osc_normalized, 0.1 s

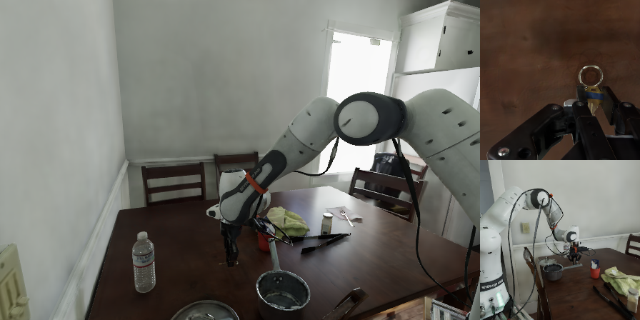R 658 -4 43, 0 0 -100, -82 58 0, 22. Camera 175 569 590, 60 -77 -22, -78 -62 3

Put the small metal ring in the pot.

[-0.144, 0.026, 0.074, -0.001, 0.001, -0.090, 1.00]
